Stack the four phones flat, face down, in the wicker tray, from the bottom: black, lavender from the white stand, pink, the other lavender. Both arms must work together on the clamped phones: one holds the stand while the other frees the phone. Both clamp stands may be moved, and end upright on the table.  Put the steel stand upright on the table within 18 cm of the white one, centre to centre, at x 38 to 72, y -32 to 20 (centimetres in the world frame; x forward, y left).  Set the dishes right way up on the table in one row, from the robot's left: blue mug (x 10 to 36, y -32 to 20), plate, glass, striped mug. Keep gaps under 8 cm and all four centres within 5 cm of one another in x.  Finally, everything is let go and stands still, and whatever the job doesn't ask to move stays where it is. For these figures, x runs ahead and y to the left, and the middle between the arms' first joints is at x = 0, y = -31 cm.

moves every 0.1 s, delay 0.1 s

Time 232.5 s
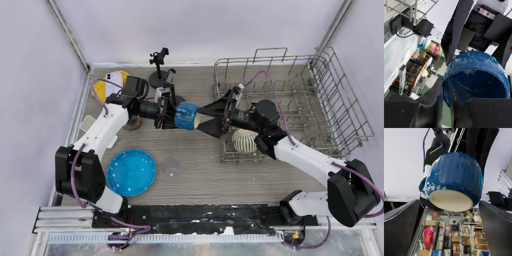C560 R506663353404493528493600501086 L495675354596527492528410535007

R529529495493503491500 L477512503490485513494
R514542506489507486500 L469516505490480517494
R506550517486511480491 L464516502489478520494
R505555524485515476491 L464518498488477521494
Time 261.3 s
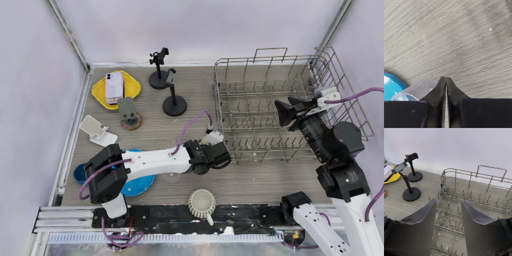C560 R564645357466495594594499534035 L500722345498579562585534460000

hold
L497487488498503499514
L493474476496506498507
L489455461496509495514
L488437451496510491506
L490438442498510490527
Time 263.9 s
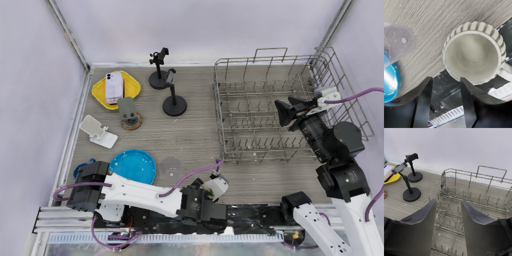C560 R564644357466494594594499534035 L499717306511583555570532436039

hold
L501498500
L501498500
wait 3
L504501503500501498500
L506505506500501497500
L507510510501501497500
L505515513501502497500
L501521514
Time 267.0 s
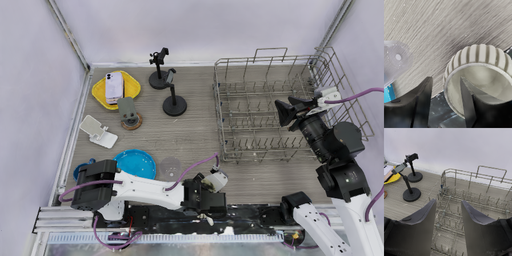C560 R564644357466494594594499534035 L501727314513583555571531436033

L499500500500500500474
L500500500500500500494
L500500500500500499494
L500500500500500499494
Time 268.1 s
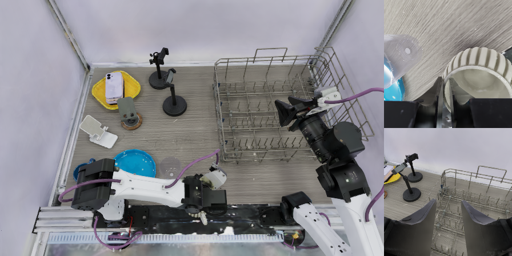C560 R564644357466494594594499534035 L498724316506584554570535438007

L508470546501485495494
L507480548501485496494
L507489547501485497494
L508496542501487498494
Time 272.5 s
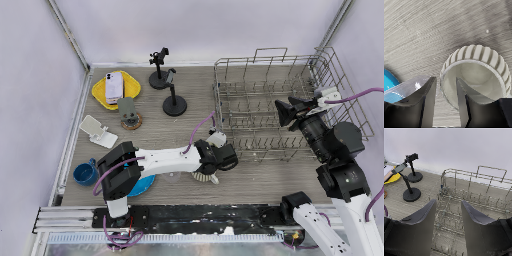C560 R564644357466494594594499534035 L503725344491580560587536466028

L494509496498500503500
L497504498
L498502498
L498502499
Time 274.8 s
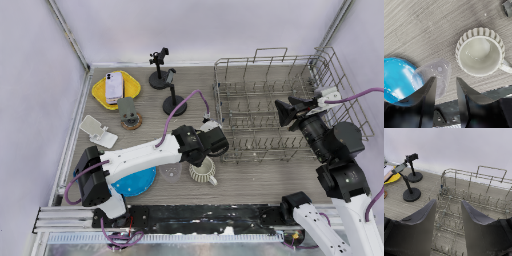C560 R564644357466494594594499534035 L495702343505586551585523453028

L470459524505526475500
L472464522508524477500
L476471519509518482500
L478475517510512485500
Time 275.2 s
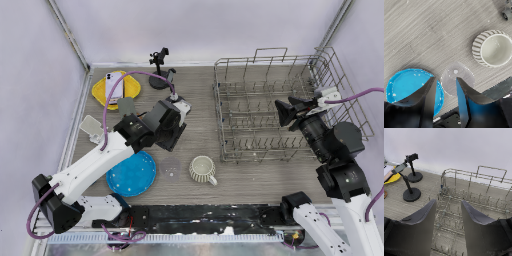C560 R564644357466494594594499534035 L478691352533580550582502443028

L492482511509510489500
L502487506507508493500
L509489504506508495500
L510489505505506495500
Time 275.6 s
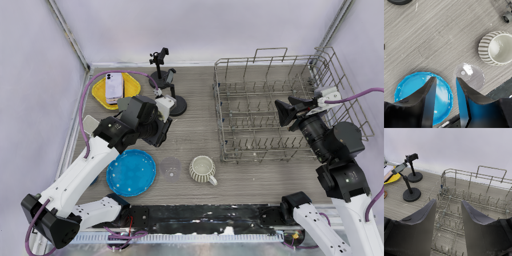C560 R564644357466494594594499534035 L473689353539576552580500440028

L509490505505505496500
L508490505505504496500
L506490505505503496500
L504492504504502497500
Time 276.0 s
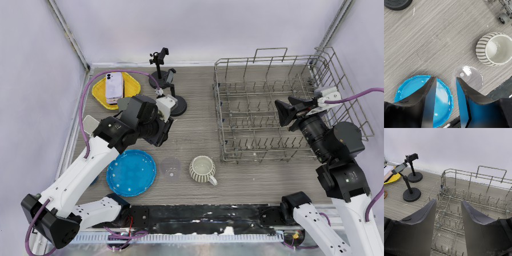C560 R564644357466494594594499534035 L475688354542574552578499437028

L502494502502501498500
L500497501
hold
hold
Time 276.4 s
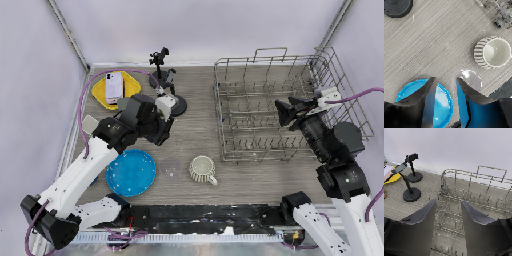C560 R564644357466494594594499534035 L476687354545572552577499436028

hold
hold
hold
hold
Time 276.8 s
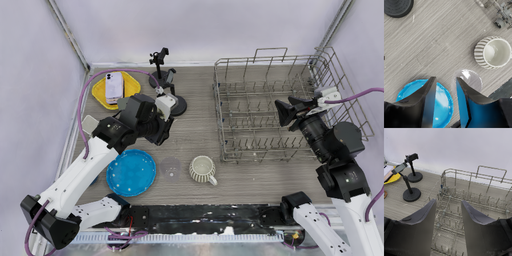C560 R564644357466494594594499534035 L476687354544572553577499436028

hold
hold
hold
hold
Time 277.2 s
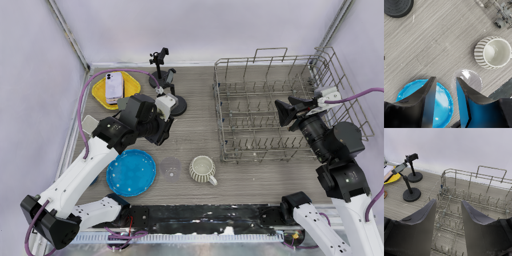C560 R564644357466494594594499534035 L476687354544572553577499436028

hold
hold
hold
hold
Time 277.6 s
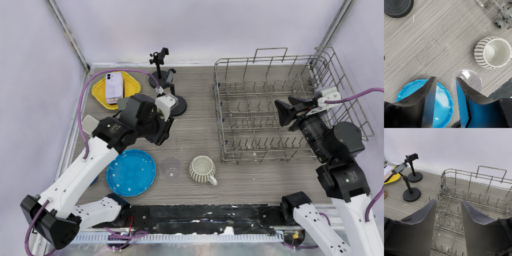C560 R564644357466494594594499534035 L476687354544572553577499436028

done
